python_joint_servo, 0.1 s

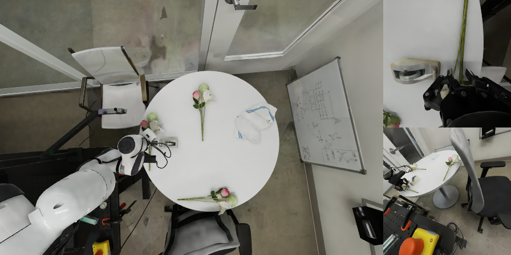R joints 25 44 5 -132 -44 175 -12, 359 284 18, 0 0 -100, -100 10 0, 46. Camera 622 292 961, 0 7 -100, 100 -8 0
arm.servo_j([0.443, 0.775, 0.081, -2.301, -0.772, 3.053, -0.209])
arm.gripper.move(0.046)

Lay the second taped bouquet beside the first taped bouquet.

arm.gripper.move(0.006)
